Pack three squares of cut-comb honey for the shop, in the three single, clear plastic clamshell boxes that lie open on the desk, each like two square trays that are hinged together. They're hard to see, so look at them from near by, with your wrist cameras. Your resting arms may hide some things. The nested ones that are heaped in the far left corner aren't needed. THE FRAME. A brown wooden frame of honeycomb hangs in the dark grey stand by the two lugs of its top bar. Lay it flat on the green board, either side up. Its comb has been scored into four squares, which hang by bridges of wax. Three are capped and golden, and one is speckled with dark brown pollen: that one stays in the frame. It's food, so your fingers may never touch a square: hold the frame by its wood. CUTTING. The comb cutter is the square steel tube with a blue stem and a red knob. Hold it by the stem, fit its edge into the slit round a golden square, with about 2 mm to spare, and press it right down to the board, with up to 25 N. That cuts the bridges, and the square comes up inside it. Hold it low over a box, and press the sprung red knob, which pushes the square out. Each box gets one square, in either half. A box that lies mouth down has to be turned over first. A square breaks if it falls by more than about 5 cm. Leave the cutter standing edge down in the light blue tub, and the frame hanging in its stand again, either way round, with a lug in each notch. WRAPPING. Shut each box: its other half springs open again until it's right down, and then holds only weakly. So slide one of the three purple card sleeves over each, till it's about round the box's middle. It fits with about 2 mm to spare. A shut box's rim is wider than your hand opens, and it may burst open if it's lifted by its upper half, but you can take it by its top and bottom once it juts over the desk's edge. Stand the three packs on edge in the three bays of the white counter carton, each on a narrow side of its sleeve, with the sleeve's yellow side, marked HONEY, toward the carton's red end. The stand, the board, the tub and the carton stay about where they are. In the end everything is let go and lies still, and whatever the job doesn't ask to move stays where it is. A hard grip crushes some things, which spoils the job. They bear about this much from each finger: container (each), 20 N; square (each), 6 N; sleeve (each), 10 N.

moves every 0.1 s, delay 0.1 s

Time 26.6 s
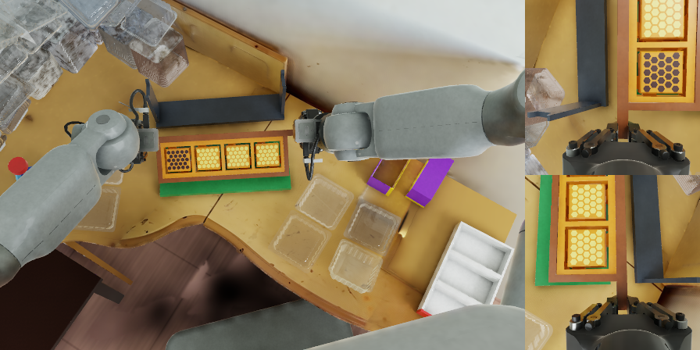C568 R518750385478589540495458591014e589616324 L430749378501591542507542409014e396656272

R499506499484500500490 L497506498483499500490
R498506499484500500490 L497507497483499500490
R498507499484500499490 L496508498483499499490
R498509499486500499490 L496509498486499500490
R497511500489500500490 L495510498488499500490
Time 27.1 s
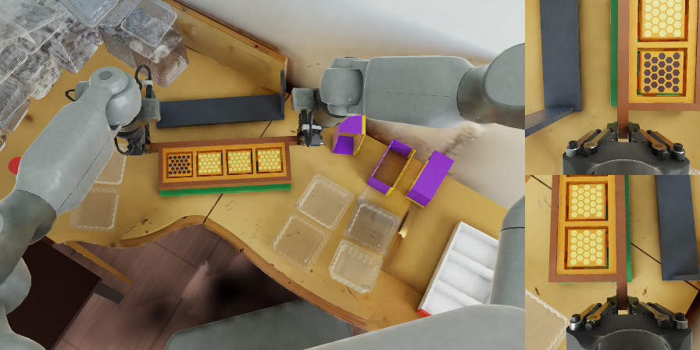C568 R519756381481598507494492599014e580617327 L431755375504600508508508401014e412654286

R498512501493500500490 L496511499492499500490
R498511502 L496511501496499500490
R498510501498500500490 L497509499
R498508501 L497507499
R498506502 L498506500
